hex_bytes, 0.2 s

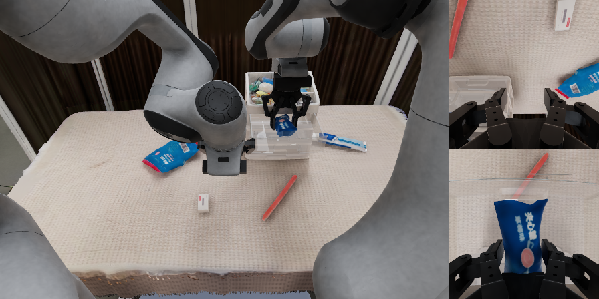R 156 507 678, -2 97 -24, -100 -1 1, 48. L -9 500 555, 2 82 57, -100 0 4, 50. Camera 675, -2 66 75, 100 3 0

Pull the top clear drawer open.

7E37FE826805723808E6F8008008008008008006AC
